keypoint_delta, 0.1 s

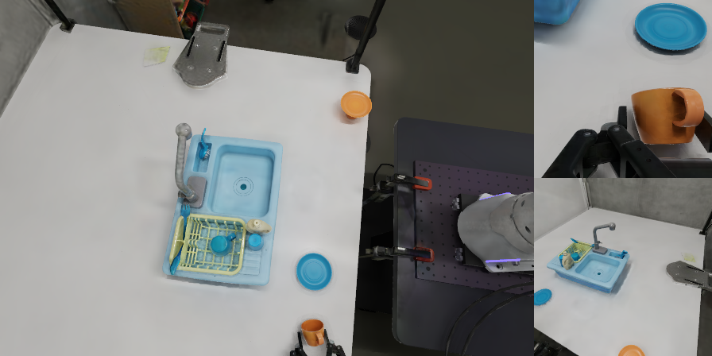R 115 801 -154, -8 63 77, 99 0 10, 62. Camera 829, 0 95 32, 100 0 0

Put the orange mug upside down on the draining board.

R503498500498502500507500500
